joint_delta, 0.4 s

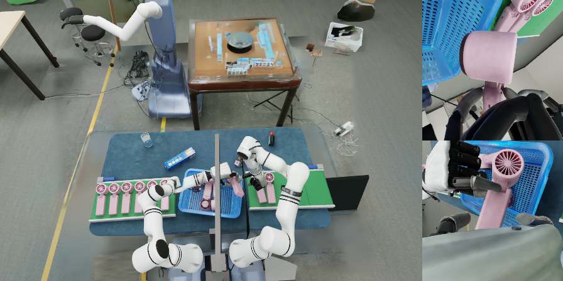R joints 78 -64 60 -79 100 114 -50, 322 -172 272, 5 67 -74, 0 -74 -67, 66, tips -1 85 133, -12 138 155, -14 79 84, -31 80 76, -48 86 70. L joints -74 -102 -3 -49 104 69 -36, 353 -126 214, -56 -65 -52, 39 -76 53, 29, tips 14 92 123, 34 123 145, 27 79 92, 41 82 80, 57 89 63. Camera -125 12 1394, 54 -3 -84, -8 -100 -2

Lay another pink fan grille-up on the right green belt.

R506476490492493488525507t500500500i500499500r500500500 L500501499499498500500471t500500500i500500500r500500500
